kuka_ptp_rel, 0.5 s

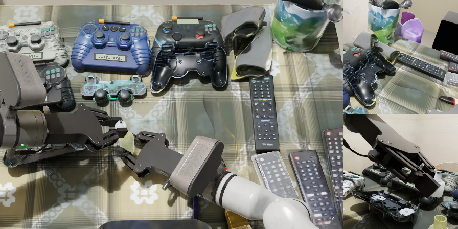R joints 7 110 -127 -91 -102 -18 119, 359 47 27, 53 77 -35, 82 -57 0, 27. L joints -20 -101 83 95 96 80 -139, 357 62 112, 25 -80 -55, -90 -39 16, 18. Camera 12 6 873, 43 -4 -90, -3 -100 3

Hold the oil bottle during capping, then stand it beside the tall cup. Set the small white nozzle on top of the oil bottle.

R: PTP_REL {A1 0.25, A2 -0.29, A3 -0.34, A4 -0.05, A5 0.12, A6 0.45, A7 0.25}
R: GRIP(0.0)
L: PTP_REL {A1 3.30, A2 -4.80, A3 -0.85, A4 -1.08, A5 1.49, A6 -1.75, A7 14.96}
L: GRIP(0.0)
